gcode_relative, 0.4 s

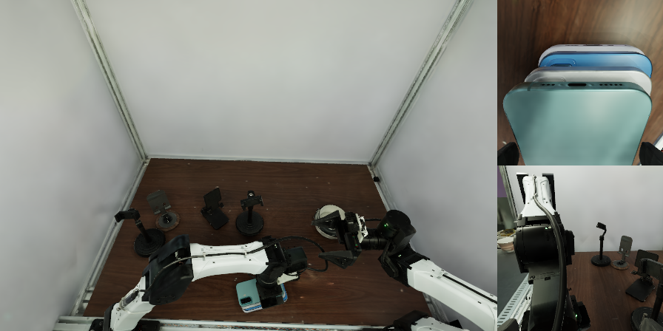R 193 -147 268, -2 100 -1, 100 2 -2, 89. L 132 -12 43, 0 1 -100, -96 -28 0, 88. Camera -124 49 876, 69 0 -72, 3 -100 2

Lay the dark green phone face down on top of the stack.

T1 G91 G1 X0.0 Y0.0 Z0.0 A0.0 B0.0 C0.0 S88.4
T2 G91 G1 X0.0 Y1.1 Z38.7 A-0.5 B-0.1 C0.4 S88.8
